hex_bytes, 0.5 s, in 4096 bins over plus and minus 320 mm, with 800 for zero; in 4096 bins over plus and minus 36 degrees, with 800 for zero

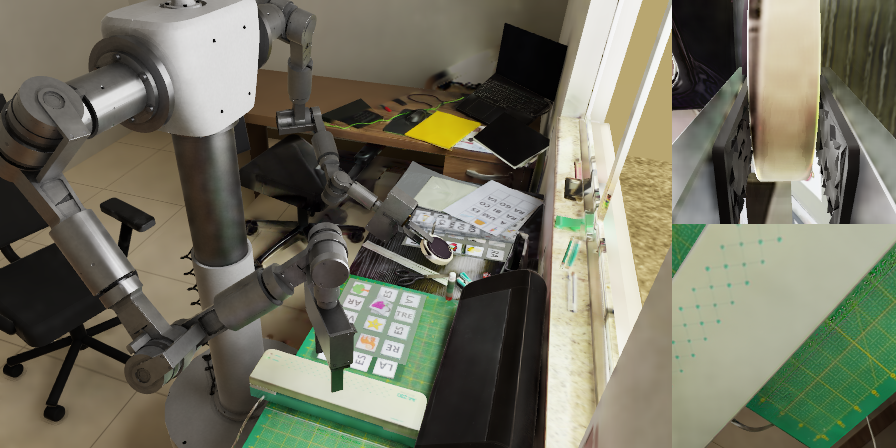R -14 818 692, 1 100 0, 32 0 -95, 94. L 269 905 1231, 81 46 -37, -41 89 19, 18. Base. Camera 957, 0 56 83, 100 0 0

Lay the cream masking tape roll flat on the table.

80080080080080080000080281780F800800800FFF800800800
